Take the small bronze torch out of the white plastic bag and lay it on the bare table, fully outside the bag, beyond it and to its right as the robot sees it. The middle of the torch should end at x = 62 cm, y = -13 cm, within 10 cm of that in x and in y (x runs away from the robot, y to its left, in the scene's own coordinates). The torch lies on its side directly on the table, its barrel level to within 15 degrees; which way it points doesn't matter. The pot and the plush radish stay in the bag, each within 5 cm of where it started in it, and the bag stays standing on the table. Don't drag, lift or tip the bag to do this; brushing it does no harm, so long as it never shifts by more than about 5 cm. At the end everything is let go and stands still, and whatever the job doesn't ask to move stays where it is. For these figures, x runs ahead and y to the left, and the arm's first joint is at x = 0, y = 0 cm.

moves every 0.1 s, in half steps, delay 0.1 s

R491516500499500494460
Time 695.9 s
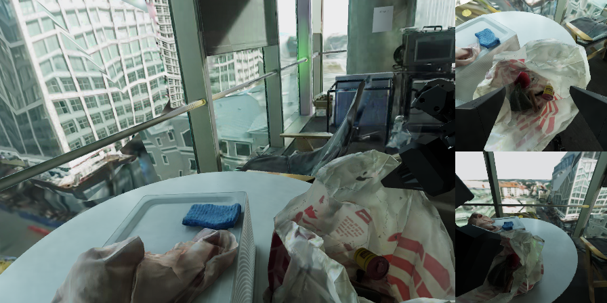C520 R557550345458566562582499557086

R480532502500498487460
R468558504499496478465
R462574505498494471487
R465594503496488468507
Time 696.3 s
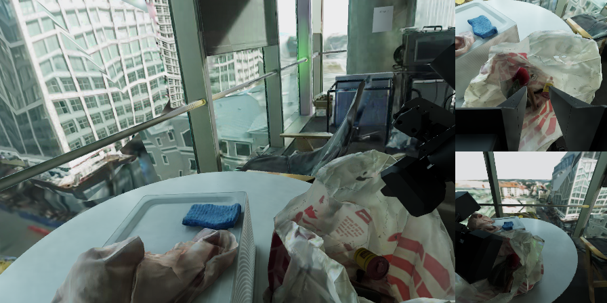C520 R553558346465571561581491558034

R472602504494482469500
R481602506495476473500
R486594508496470480500
R489586513496472484500
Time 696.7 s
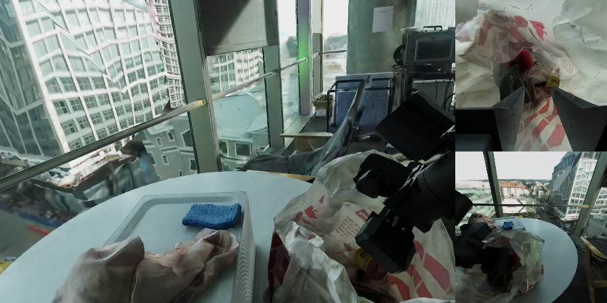C520 R548578346472579554569477569036

R487580518494474485500
R489566522496480489500
R493556524495484491500
R495532516498490496500
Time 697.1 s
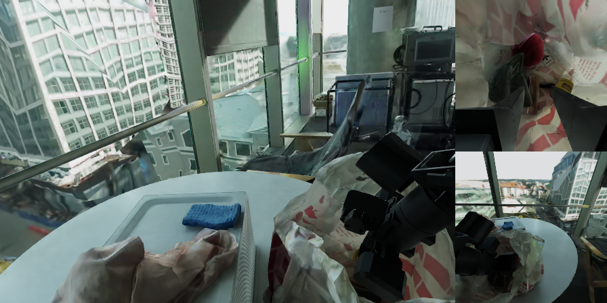C520 R546594349472584546554474580036

R497508506
hold
hold
hold
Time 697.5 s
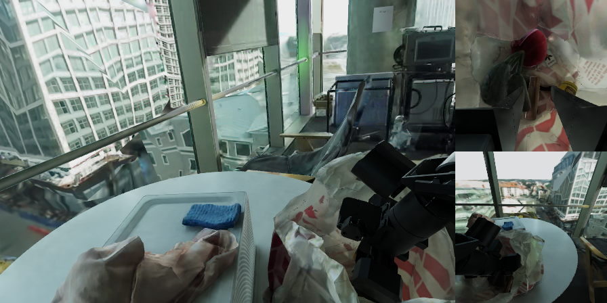C520 R546597351471585545551474582036

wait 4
R497514515500496500500
R492528532501490497500
R490544535501490497500
R488552532501490497500
R493558520
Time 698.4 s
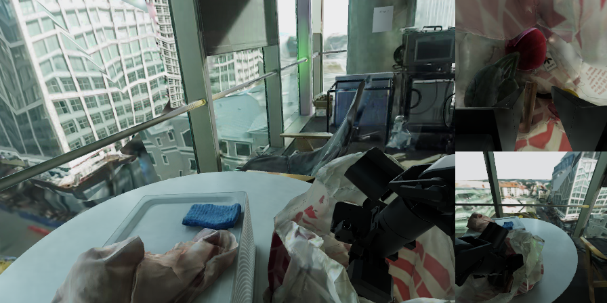C520 R544603356470585543546473585036

R496560509
R499546503
R501534497
R503524496
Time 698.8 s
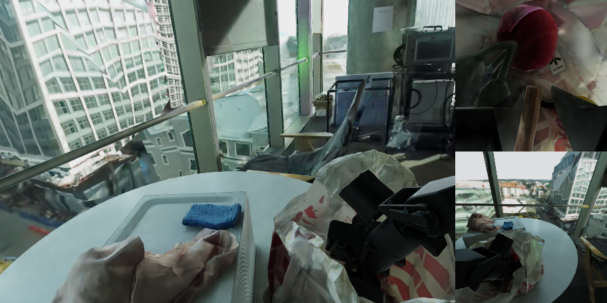C520 R544613358469585543544473585036

R503522496
R501514497
R499506498
hold
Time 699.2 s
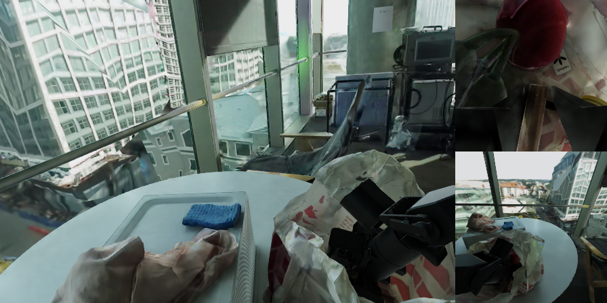C520 R544616357469585543544473585036

hold
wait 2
R500500500500500500464
R500500500501500502464
R503500501500500500476
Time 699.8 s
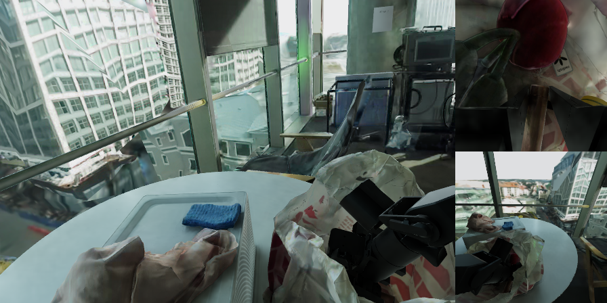C520 R544616357469585543544473585024

R500500500500500500477
R500500500500500500477
R500500500500500500478
R502480499
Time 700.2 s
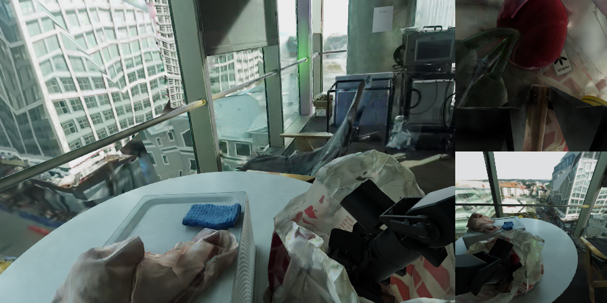C520 R544616357469585543544473585023

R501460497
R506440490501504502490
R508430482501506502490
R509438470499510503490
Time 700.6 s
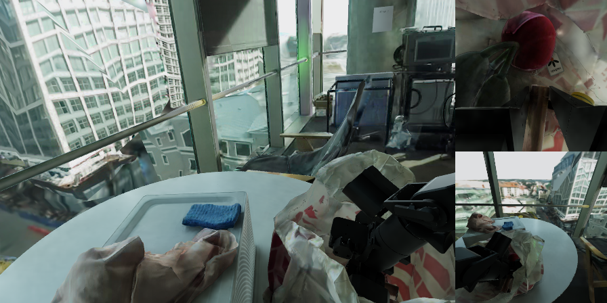C520 R544608356469585543546473585023

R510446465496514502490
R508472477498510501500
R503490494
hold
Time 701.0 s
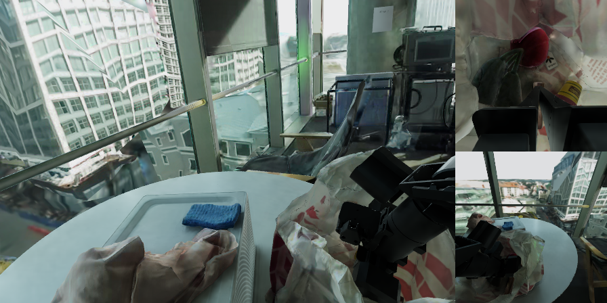C520 R546599351472585544552475582000

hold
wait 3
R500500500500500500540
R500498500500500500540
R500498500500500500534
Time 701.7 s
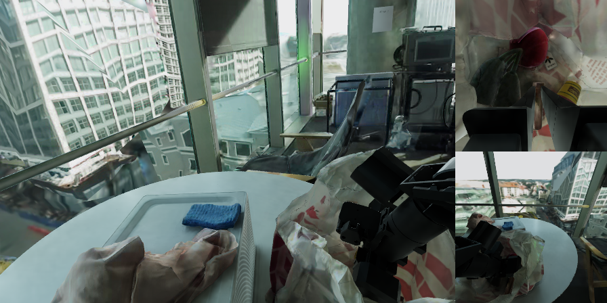C520 R546599351472585544552475582019

R500500500500500500512
hold
hold
hold
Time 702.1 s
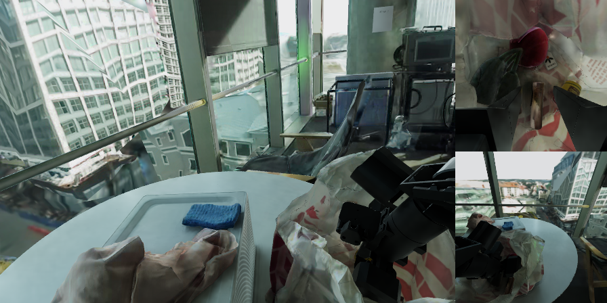C520 R546599351472585544552475582042

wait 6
R504502507500504496500
R508504511500508488500
R513516516500512484500
R515526515500514479500
